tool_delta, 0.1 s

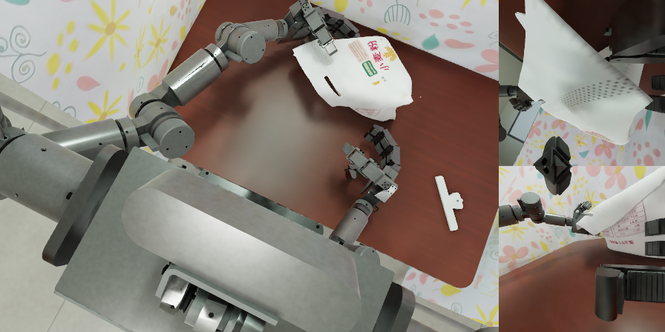R 262 808 185, -56 -4 82, -49 -79 -37, 123, tips -61 -29 152, -102 -169 146, -78 -190 142, -6 -90 64. L 223 807 442, 58 -9 -81, 56 77 31, 128, tips -61 47 147, -93 190 127, -74 219 119, -11 105 33. Camera 932, 0 99 17, 100 0 0

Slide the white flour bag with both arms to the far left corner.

R499499501500500500501t500501500i499499500m499499500r500500500 L501499500500500500499t500500500i500500500m500500500r500500499
